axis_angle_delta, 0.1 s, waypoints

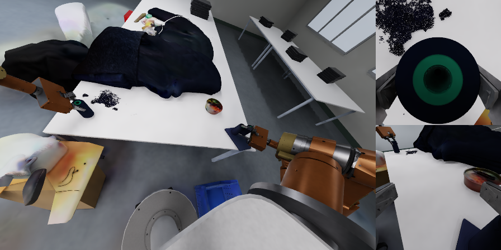R 404 -640 177, 81 51 -29, 54 -84 0, 83. L 871 233 103, 11 -49 -87, -97 -25 1, 56. Base. Head -29 64. Camera 331 -23 703, 35 -42 -84, -40 -88 27

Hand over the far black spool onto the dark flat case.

right position: 3.9 7.8 0.1; rotation: 0.04 0.04 1.00 8.2; gripper: 8.4
left position: -0.4 -0.9 4.8; rotation: 0.83 -0.23 0.50 0.5; gripper: 4.6
base: 0.0 0.0 0.0
head: 0.5 -0.3
